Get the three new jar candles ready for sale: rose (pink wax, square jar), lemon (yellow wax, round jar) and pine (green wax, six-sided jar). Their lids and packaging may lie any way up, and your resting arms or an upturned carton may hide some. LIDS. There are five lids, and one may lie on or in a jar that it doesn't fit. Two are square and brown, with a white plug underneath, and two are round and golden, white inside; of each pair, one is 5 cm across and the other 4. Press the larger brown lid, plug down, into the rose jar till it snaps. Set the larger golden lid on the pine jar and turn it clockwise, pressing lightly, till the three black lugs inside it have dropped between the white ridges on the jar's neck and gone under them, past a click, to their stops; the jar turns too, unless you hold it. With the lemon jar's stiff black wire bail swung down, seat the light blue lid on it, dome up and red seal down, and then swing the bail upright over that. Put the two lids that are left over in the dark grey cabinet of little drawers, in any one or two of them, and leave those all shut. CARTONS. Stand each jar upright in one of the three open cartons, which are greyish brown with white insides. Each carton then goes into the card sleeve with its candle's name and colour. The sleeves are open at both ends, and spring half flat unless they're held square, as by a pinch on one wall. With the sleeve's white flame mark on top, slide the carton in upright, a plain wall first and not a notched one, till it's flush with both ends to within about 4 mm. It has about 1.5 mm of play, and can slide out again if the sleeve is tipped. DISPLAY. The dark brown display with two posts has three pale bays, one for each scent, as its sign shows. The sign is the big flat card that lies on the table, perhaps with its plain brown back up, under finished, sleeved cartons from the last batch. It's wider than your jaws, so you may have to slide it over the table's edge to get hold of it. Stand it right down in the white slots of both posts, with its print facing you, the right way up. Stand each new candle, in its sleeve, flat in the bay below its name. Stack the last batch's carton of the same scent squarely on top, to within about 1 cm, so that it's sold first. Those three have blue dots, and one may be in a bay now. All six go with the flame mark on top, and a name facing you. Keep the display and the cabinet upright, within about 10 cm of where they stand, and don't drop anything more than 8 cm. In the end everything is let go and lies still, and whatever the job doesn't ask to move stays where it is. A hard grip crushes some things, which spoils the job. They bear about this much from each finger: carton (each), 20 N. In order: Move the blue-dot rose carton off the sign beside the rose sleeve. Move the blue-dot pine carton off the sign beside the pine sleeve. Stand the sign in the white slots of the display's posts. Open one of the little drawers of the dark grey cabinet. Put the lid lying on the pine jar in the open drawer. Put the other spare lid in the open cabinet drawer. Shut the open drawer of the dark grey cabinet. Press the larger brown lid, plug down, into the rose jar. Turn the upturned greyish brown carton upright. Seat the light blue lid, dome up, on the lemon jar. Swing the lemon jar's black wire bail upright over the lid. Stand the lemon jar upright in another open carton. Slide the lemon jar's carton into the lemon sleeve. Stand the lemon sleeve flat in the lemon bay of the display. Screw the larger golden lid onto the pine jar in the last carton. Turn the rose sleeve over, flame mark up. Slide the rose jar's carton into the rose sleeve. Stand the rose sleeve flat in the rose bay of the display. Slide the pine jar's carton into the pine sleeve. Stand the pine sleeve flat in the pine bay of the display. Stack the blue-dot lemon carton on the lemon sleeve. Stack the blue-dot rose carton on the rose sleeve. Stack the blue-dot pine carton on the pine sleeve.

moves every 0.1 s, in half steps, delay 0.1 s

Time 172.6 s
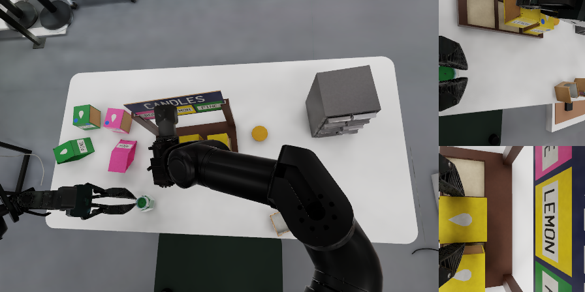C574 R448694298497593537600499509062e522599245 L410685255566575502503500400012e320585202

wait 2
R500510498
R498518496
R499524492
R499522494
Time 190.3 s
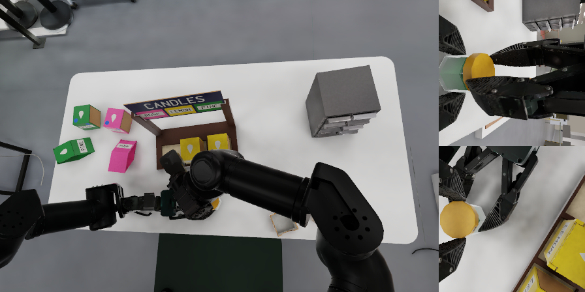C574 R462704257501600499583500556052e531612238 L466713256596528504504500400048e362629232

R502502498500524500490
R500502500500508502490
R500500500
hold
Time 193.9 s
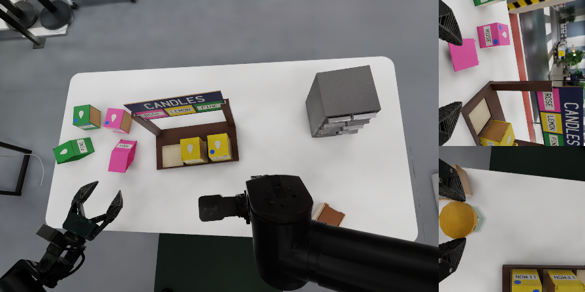C574 R499678257490599509485490598053e565576214 L386692273530531590595504468078e331625150

R627498376491382467490e576540326 L474538547513468489500
R601514396493414469490e547542381 L481526532509478493500
R560516434494452478490e524534433 L490510517506490497500
R512506479498490496490 L499506506
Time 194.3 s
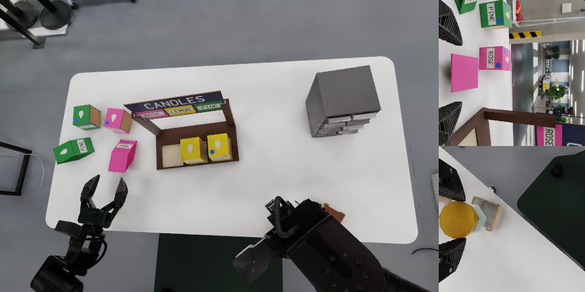C574 R515678242500600501435499576053e576579192 L382699281512521597599500487078e345641149

R501496506
R500498504
R500498504
R500498504
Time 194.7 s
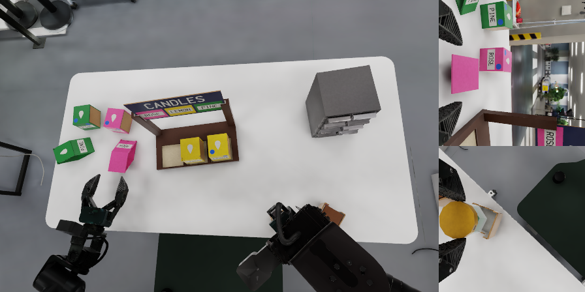C574 R516678241501600501433500574053e577581189 L381699281512521597599500488078e346642150

R500498504
R500498504
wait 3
R500518502
R498534502500496500490
R502546496
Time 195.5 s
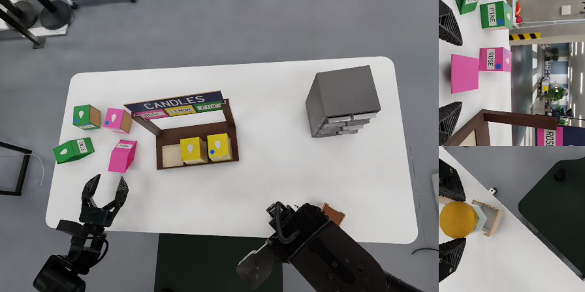C574 R515679242500600502433499574053e577580190 L381699281512521597599500488078e346642150

R503548494
R503542494498504498490e494510521
R502536496498508498490e496512518
R500532496498522500490
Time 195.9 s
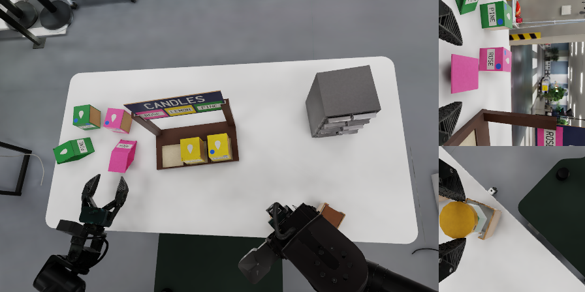C574 R516688242501600502433499574053e575580196 L381699281512521597599500488078e346642150

R500532496498534500490
R498532496500538500490
R495532494500536500490
R497528492498522500490
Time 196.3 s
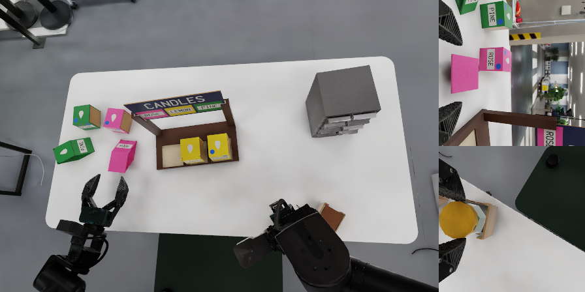C574 R516694242501600502453499588053e573582201 L381699281512521597599500488078e346642150

R497522492498508500490
R500522496498498500490
R500520498498492498490
R502518498500490498490
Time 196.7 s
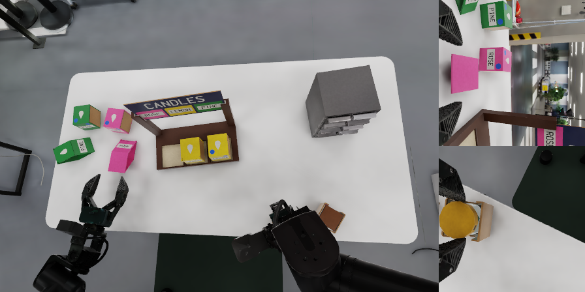C574 R515699242501600501457499590053e572584205 L381699281512521597599500488078e346642150

R502512496500494500490
R501512494
R502514498
R502516496
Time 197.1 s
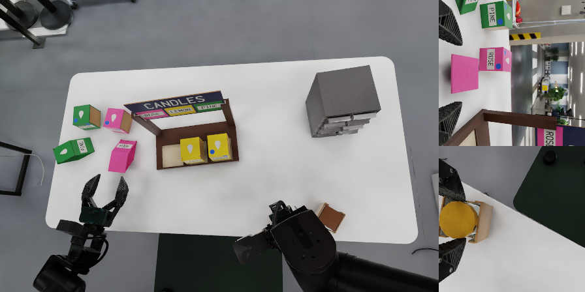C574 R515701242501600501454499589053e571584206 L381699281512521597599500488078e346642150

R500512496
R500506496
hold
hold
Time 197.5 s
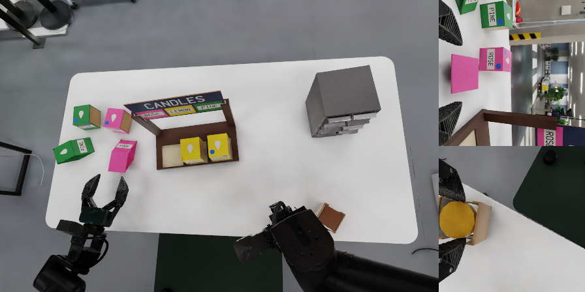C574 R516703242501600501454499589053e571585207 L381699281512521597599500488078e346643150

hold
R500502498500500500517 L501522512
R500502498500500500517 L502540520
R500500500500500500515 L500536520
R500500500500500500507 L500526522
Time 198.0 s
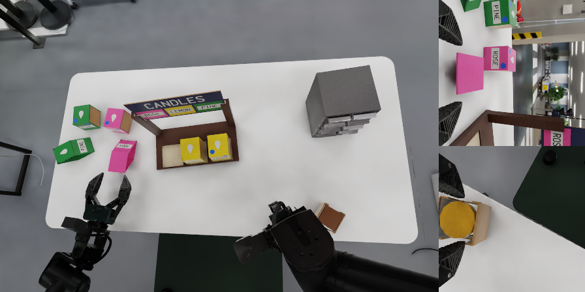C574 R515703241501600501454499589064e571585207 L382704283512521597599500488078e349645152

L502520522
L502518520
L501512516
L501506514
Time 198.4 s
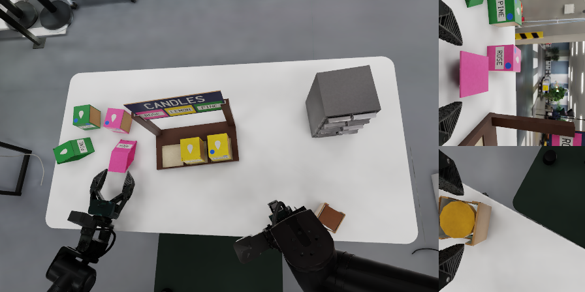C574 R515703242501600501454499589068e571585207 L382708287512521597599500488078e352649155

L501502514
L501504516
L501504516
L501504516
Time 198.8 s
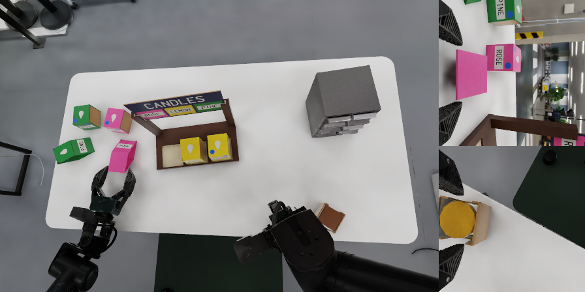C574 R515703242501600501454499589068e571585207 L382709290512521597599500488078e353650157

L501504510
L500502504500500500494
L500502500498500500494
L500500500498500500494
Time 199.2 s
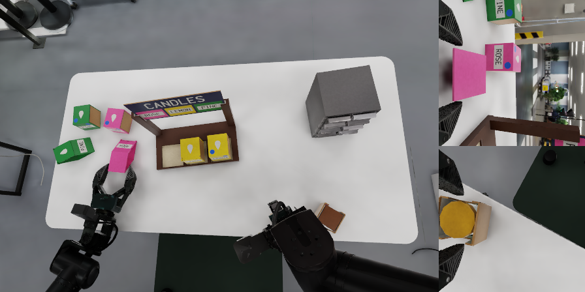C574 R515703242501600501454499589068e571585207 L383709292512521597599500488076e354651159

L498498500500500500488
L498500500500500500488
L498502500500500500488
L498500500500500500488
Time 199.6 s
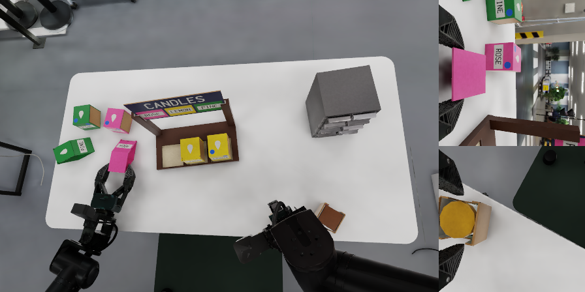C574 R515703242501600501454499589068e571585207 L383709292512521597599500488064e353651159

L498500500500500500488
L500500500500500500494
L500500500500500500494
L500500500500500500494
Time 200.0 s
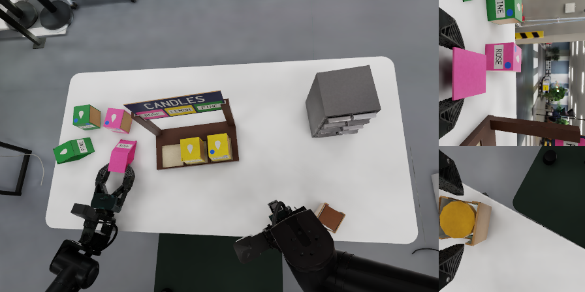C574 R515703242501600501454499589068e571585207 L383709292512521597599500488062e353651159

L500500500500500500504
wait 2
R500486500 L500484500
R500470500 L500468500
R502446500500502502500 L500444500
R506430499502506504500 L500430500502500504500
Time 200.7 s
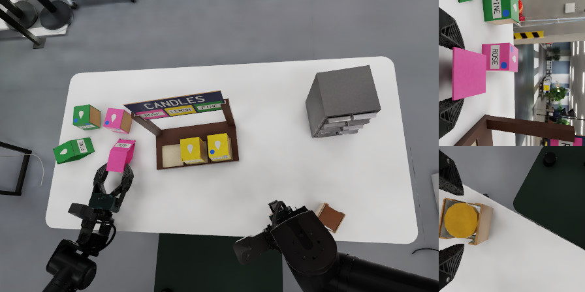C574 R516699241501600500454500589068e572585202 L382706292512522597599500488062e351649158

R542456498508526517510 L507422487509508527500
R572488493511542529510 L514424473515516549500
R553508487506536524508 L510458479509512531500
R561512490509540527500 L512482475512514539500
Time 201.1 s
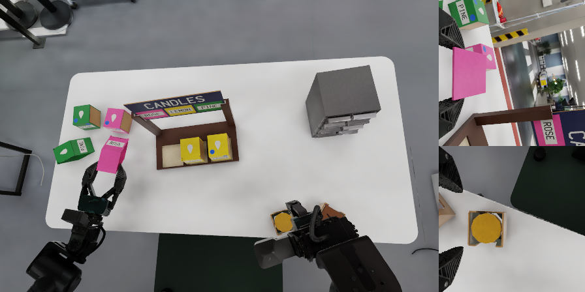C574 R525692240491600505469493595076e578596173 L384692289513518597596521483062e342642156

R591514487511550535500 L515490464520518562500
R619520485508564541500e444548357 L522496456523518572500
R621516489504562542500e460514413 L522502456523518570500
R618518495500556540500 L522504456523516570500
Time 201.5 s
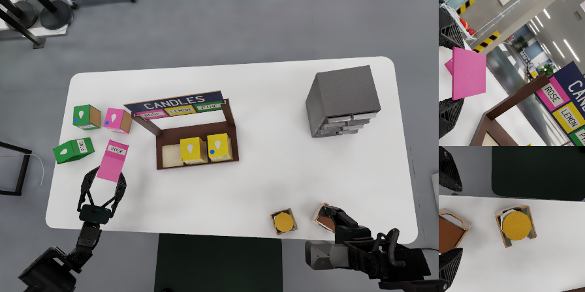C574 R541695238469594517506484598078e569611145 L386689283518511598575563479062e337636156

R608522498500556542500 L520504456525514572500
R567528510498548540500 L524502454525514572500
R527538514495542537500e500520516 L524502456527512570500
R497532514496528526500e501514516 L524502456529510570500
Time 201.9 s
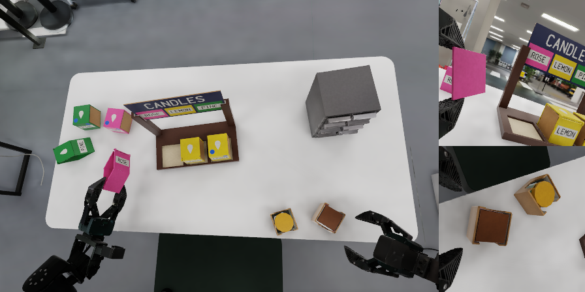C574 R557700238452582531545493589078e566616141 L389689274524503597528595490062e335634155

R493528507496516518500 L522506454529508570500
R493512507499508510500 L522506454529506570500
R498504504 L522508456531504569500
L520514456532502567500
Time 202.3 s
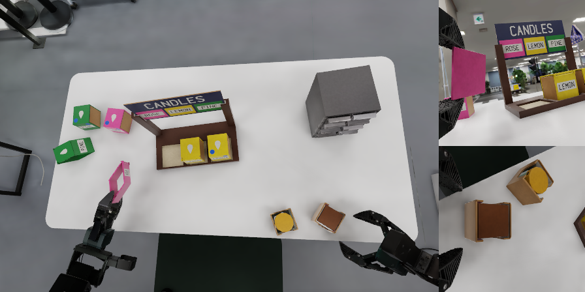C574 R557704240446577534554500584078e566618143 L393687266530495595475596513062e337635153

L518522456532502567500
L518530458533500569500
L518532458535498569500
L516536458536496567500
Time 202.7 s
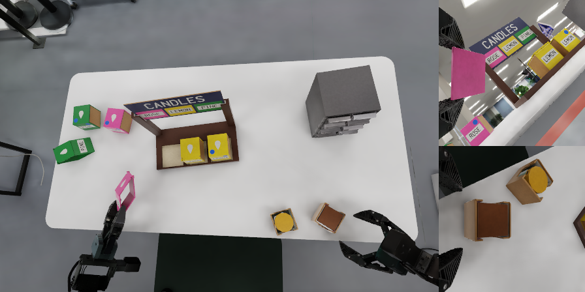C574 R557704240446577535554500584078e566618143 L397690257536487592433566535062e345642151

L514538460537494569500
L509538469534492561500
L504536474531490553500
L499526484522492538500
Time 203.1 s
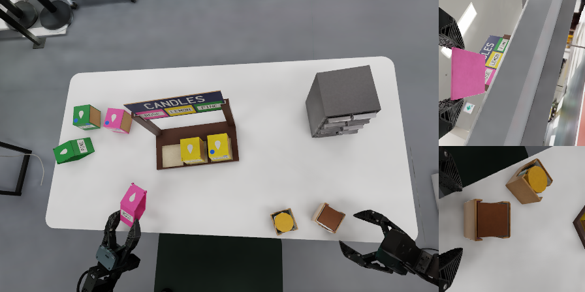C574 R557704240446577535555500584078e566618143 L402695248541480589412518545062e359651150

L491520495514492525500
L492508501507496511500e535514505
L496506504e520506498
hold
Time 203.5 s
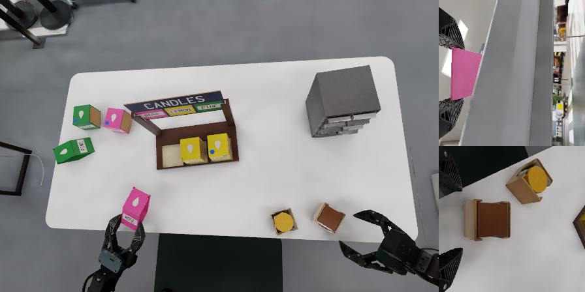C574 R556704240446577535555500584078e566618143 L402698246542478588410500543062e368655152

hold
hold
L501514492494500503500
L501526488490500505500
L499524488490500505500
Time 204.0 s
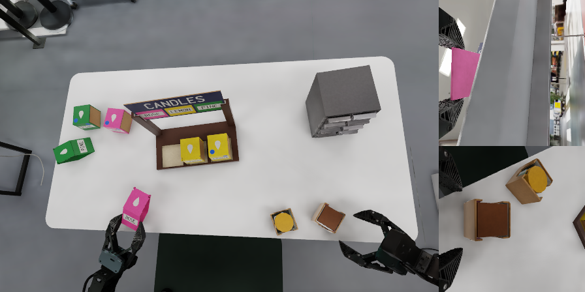C574 R556704240446577535555500584078e566618143 L402700246542481589410500543062e369655151

L497520494
L498516498
L502518500
L506516501
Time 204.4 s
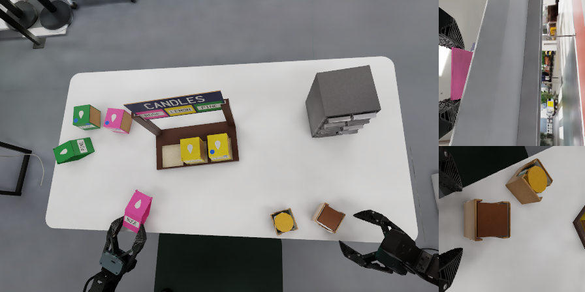C574 R556704240446577535555500584078e566618143 L401704244542484590409500542062e369655151

L506512501
L504510502
L502512500
L504514500e526512516
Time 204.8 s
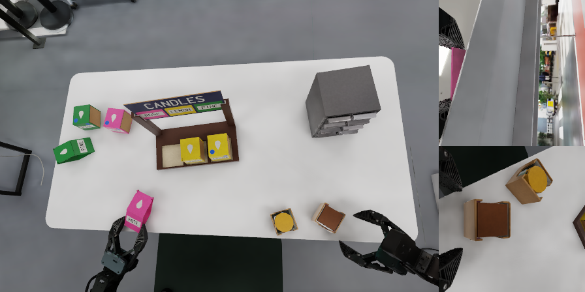C574 R556704240446577535555500584078e566618143 L401707244542484590409500542062e372657154

L506508501500500500517e521508508
L498502504500498500517
L498502502500500500514
L498502502500500500507
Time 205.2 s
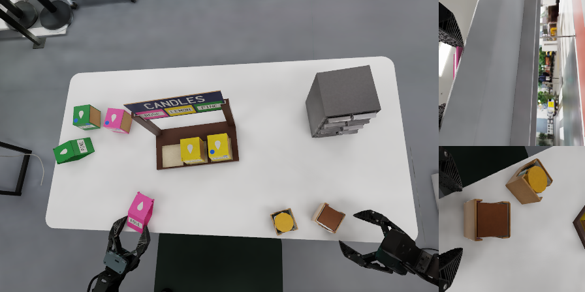C574 R556704240446577535555500584078e566618143 L402708244542484589409500542074e374658155

hold
L502504500
hold
hold
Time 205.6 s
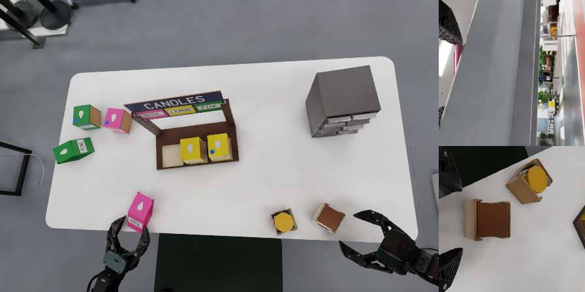C574 R556704240446577535555500584078e566618143 L402707245542484589409500542078e374658155

hold
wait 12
L500488498492500503500
L500472496486500505500
L489446485481500508500
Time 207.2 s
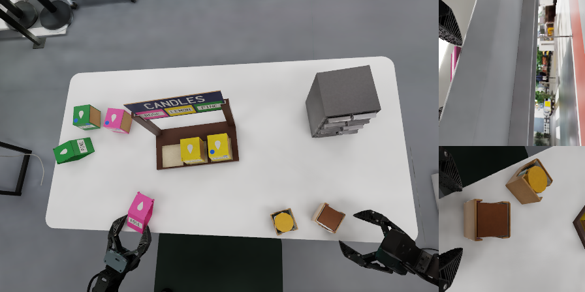C574 R556704240446577535555500584078e566618143 L402707245542488590409500542078e370655150

L489428487477500508500
L488434499464498497494
L485450511453494486494
L488462521446490479494
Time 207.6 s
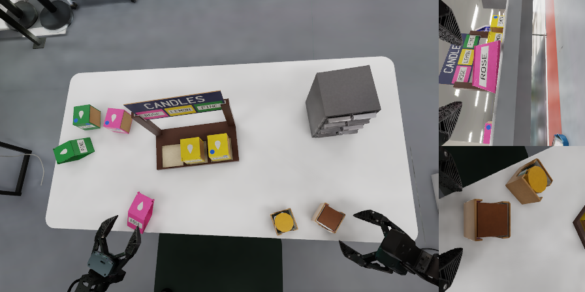C574 R556704240446577535555500584078e566618143 L398699246539511592408509538076e351636134

L489470529442490477488
L493472529441490475488
L493474529442492477488
L494480527442492477488
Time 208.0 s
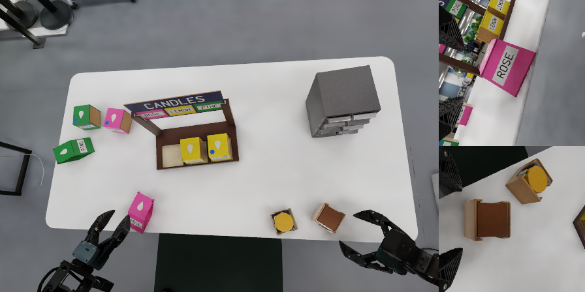C574 R556704240446577535555500584078e566618143 L394697251534545583409538517064e334619139

L495480531444492479488e449462573
L495484529444490479491e459476578
L491482535446488479495
L489488535446490479500
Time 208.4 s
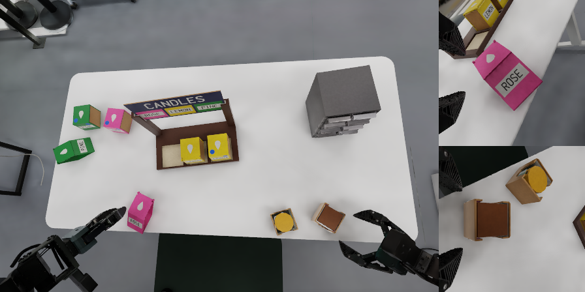C574 R556704240446577535555500584078e566618143 L394697253539572558418555486052e323610155

L485496534444490481500
L485500534442488481500
L485504530442488481500
L480512524440490484500
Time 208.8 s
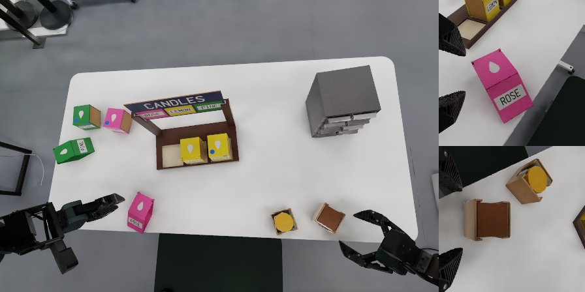C574 R556704240446577535555500584078e566618143 L394696257551582526432557454051e318599182

L476520518439492488500
L485526513438490486500
L491528513438488484500
L497534508438488482500
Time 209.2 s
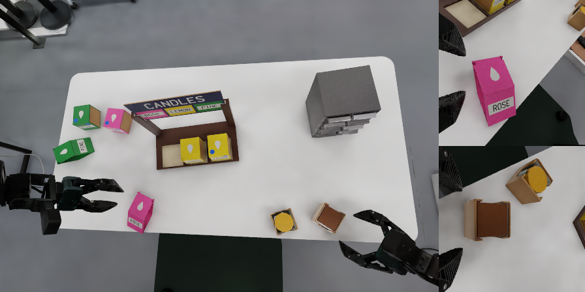C574 R556704240446577535555500584078e566618143 L393697260562578494444539427051e329584218

L501540506438488482500
L502544500442488485500
L506544495448488485500
L507536493461492488500
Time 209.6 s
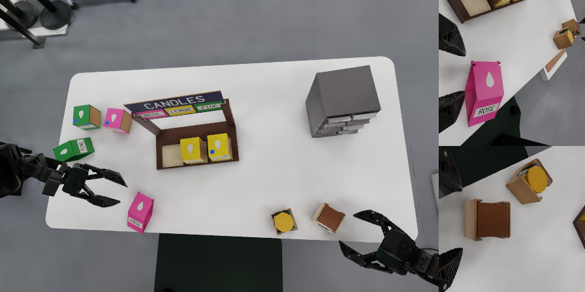C574 R556704240446577535555500584078e566618143 L394700262574561471455513412051e342603232

L507530491471494491500e531584487
L508518495486496495500
L504510500
L502502504
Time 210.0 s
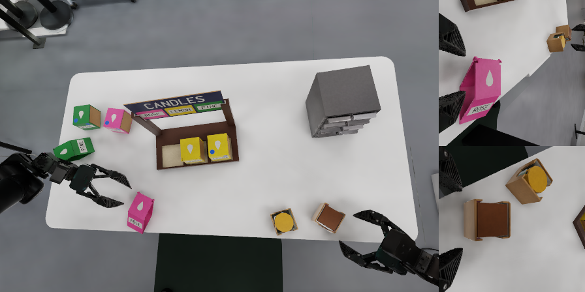C574 R556704240446577535555500584078e566618143 L395705260578551463458500409051e348618230

L502500504
hold
hold
hold
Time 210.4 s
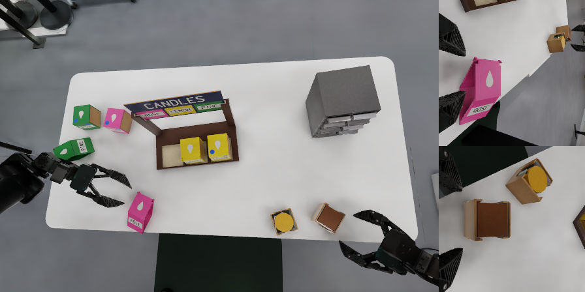C574 R556704240446577535555500584078e566619143 L396705260578551464458500409051e348618230

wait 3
R489518507 L515516493
R479534514 L533530487
R477538514 L534532479
R481530514 L528526481500504500500
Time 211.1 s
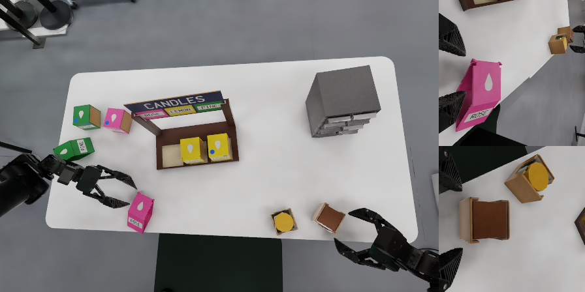C574 R554708242446576535555500584078e566620145 L400708259578551465459500409051e349619231

R483526512 L527522483
R485526511 L527520485
R491516507500500498494 L511510485500500500494
R498506502500500498494 L498504482498500500494
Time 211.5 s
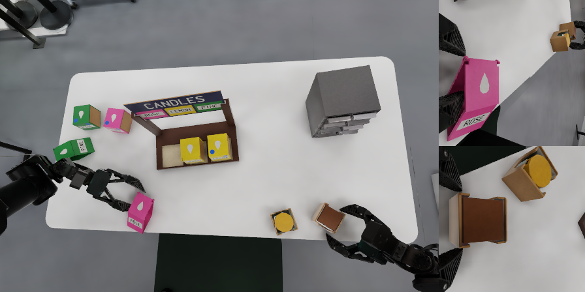C574 R550713244446577535555500584077e565622147 L405712257578552464457500409051e352621232

R500500500500500500488 L489498485500500502488
R502500498500500500488 L489498487500500500488
R502500498500500500488 L489496489500500500488
R502500498500500500488 L491498487500500500488
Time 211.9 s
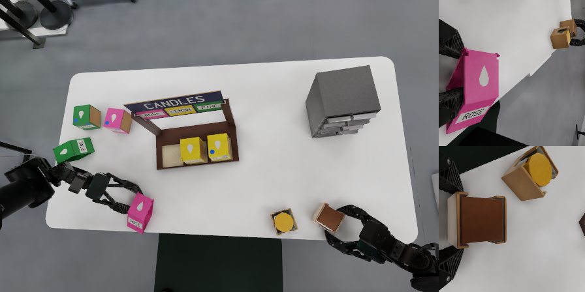C574 R550713244446577535555500584065e565623147 L404712254578552464458500409039e350619231

R502500500500500500488 L491496487500500500488
R502500500500500500488 L489498487500500500488
R500500500500500500494 L489498487500500500488
R500500500500500500494 L489498487500500500488
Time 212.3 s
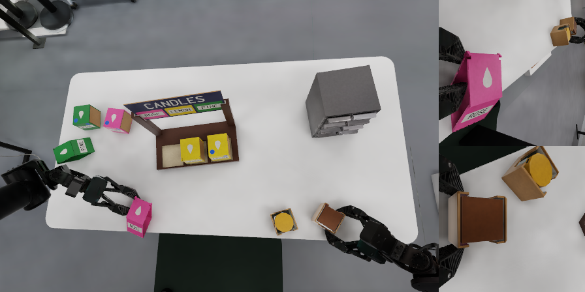C574 R550713244446577535555500584062e565623147 L402712251578552464458500409025e348618231

R500500500500500500494 L493498493500500500488
R500500500500500500504 L496500496500500500489
L498500500500500500491
L498502500500500500492
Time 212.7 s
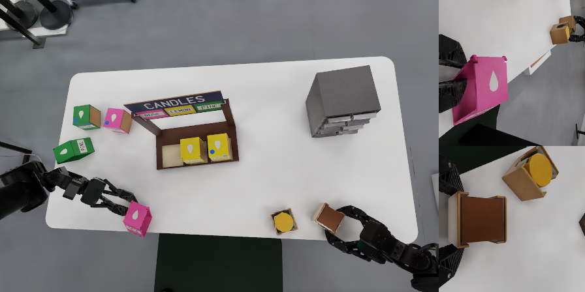C574 R550713244446577535555500584062e565623147 L401711250578551464458500409013e348617231

L498502500500500500493
L500502500500500502495
L500502500500500502495
L498502502500500500495
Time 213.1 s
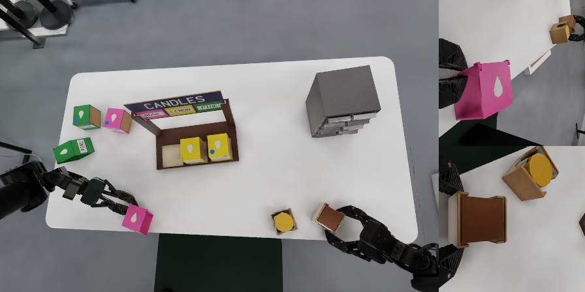C574 R550713244446577535555500584062e565623147 L401711250578552464457500410006e347617231

L498502500500500500495
hold
hold
L500502500503500508504
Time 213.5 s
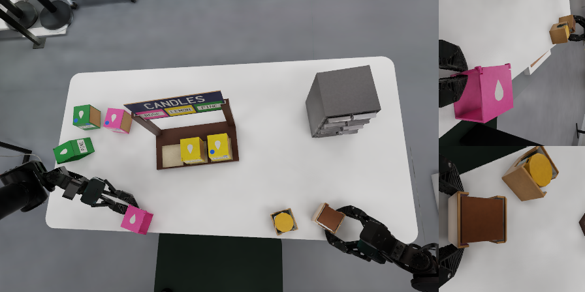C574 R550713244446577535555500584062e565623147 L401711250578552464457501410005e347616231

L500504500505500516500
L496502500506500522500
L496498500508500521500
L496496500508500519500
